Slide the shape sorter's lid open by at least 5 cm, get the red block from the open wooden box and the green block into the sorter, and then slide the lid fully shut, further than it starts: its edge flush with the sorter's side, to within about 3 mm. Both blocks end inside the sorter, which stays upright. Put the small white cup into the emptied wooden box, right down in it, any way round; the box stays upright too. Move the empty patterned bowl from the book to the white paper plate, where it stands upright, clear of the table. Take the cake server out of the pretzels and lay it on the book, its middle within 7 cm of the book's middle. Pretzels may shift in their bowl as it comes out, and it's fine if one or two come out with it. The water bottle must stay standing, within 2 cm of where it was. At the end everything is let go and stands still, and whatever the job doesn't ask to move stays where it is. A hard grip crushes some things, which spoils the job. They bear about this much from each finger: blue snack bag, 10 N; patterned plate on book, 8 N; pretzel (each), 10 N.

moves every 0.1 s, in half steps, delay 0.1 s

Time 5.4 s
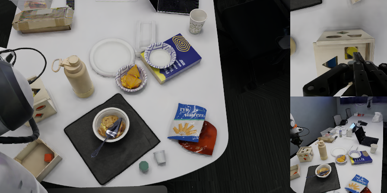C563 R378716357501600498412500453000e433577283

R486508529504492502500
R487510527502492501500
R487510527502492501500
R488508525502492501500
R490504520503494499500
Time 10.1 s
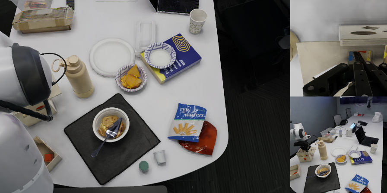C563 R387740369501600500413501451000e432591302

R511486501
R510488498
R507492495
R503494490
R499498488
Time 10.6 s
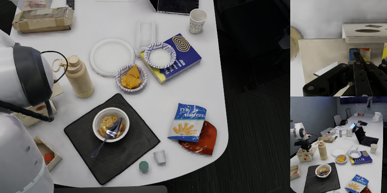C563 R388738370501600501413501451000e432590301

R497500487
R496502491
R496502496
hold
hold
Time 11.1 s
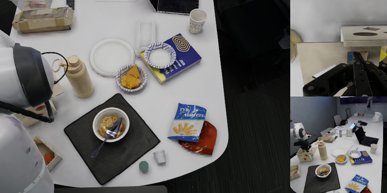C563 R388738369500600500413500451000e433589301

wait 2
R497474501
R494448499
R494432477501488494540
R497426456499476488540
R501446431500466482540
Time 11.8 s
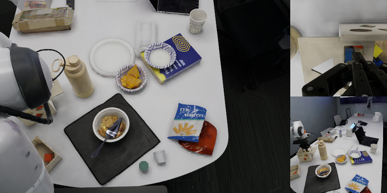C563 R386732368501600500414500448007e433587298

R505468418500458478540
R505490413502454474532
R505502413502452474523
R503508417500452473515
R505510422498452472507
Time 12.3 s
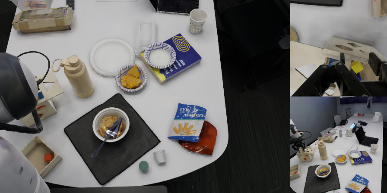C563 R385728355511599500429508430045e432581289

R503514426498452472500
R503516428495452473500
R502518429495450473500
R501518431495450473500
R500520433495452475500
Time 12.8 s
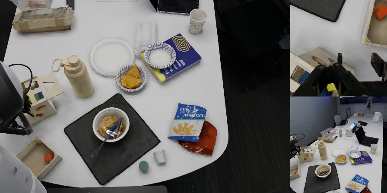C563 R385732337527596502458514410052e427580286

R497522434493452474500
R496524436491452473500
R494528437491452473500
R493530438490454475500
R493530443490458475500
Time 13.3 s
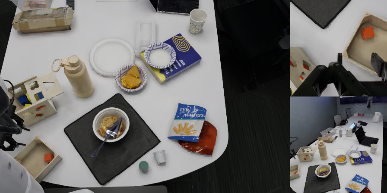C563 R385735322541591506488511401052e422581284

R492526458492466480500
R491522469495472484500
R490520479496474487500
R491518487497478487500
R489516490496480489500
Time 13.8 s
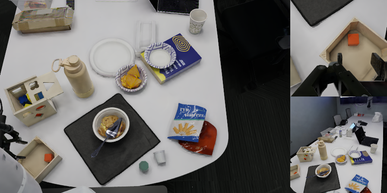C563 R385738312549587508508505400052e417583284

R487516494498484490500
R487514496500484491500
R486514497500486491500
R483514498500486491500
R482514500501486494500
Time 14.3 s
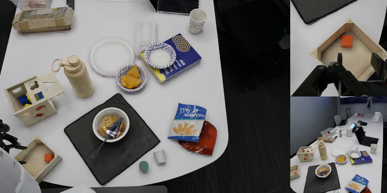C563 R386740307553584509516500401052e415584285

R483512507502490496500
R484510510504492497500
R486508515504494497500
R486508515504496497500
R486508515504496497500
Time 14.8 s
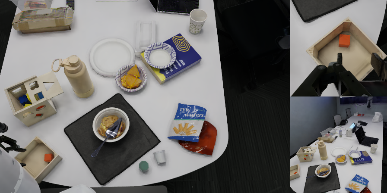C563 R386740306554583510520499402052e414585285

R486508515505496498500
R487508513
R491508509
R496506504
R501504503
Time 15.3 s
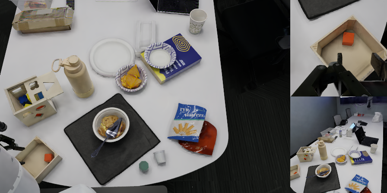C563 R384741308555583512523499403052e412586286

hold
hold
hold
hold
hold
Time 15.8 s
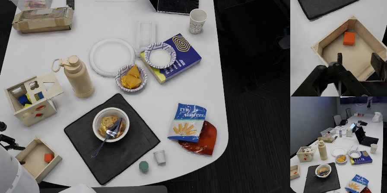C563 R384742308555583512521500402052e412587286

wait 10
R516522504
R530548508
R542572510497498501500
R542586505
R538586501
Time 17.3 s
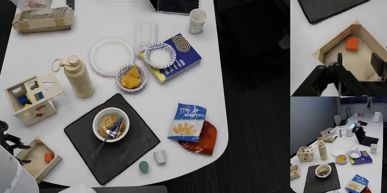C563 R389745310555582515523502403052e411588288

R528578498
R519568498
R512556499
R506548501
R498538499
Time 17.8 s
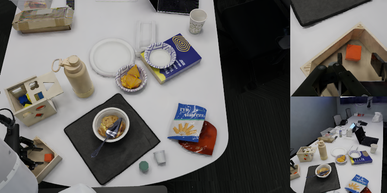C563 R396756311556582513523500403052e409594294

R496534500
R495534502
R496536503
R498538504
R499540502
